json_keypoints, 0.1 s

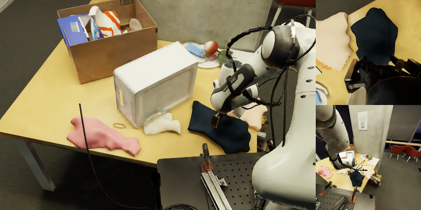R 567 30 82, -1 0 -100, -79 61 1, 89. Camera -291 347 1153, 67 -3 -74, -4 -100 0
{"arm": {"points": [568.7, 29.7, 201.9, 610.0, -3.0, 81.2, 523.9, 63.1, 82.6]}}

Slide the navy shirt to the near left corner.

{"arm": {"points": [548.2, 21.6, 180.7, 590.0, -12.4, 60.5, 505.2, 55.2, 60.9]}}
